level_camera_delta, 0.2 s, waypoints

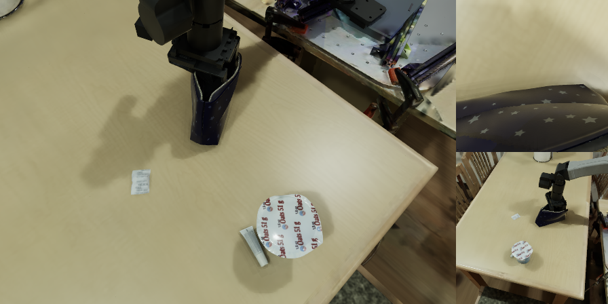R -11 463 378, -9 100 2, 33 1 94, 39. Camera 542, -1 90 44, 100 2 0

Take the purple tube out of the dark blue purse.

R500500500500499500495
